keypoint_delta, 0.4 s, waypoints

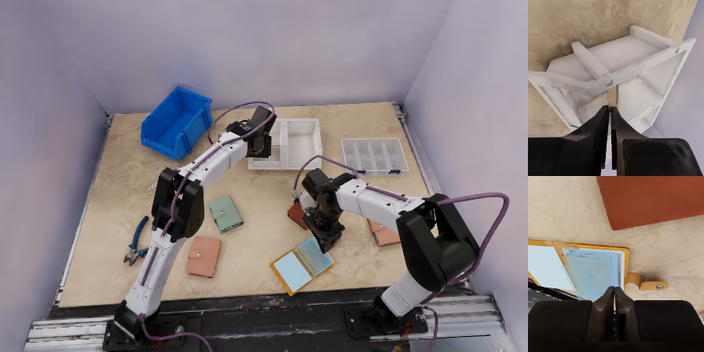R 161 834 290, -12 99 -10, 83 15 54, 0. L 2 791 614, 1 83 55, 3 -55 83, 1. Camera 864, -1 84 54, 100 1 0

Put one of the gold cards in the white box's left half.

R501505500498499497498499497 L498520502504496507502510484
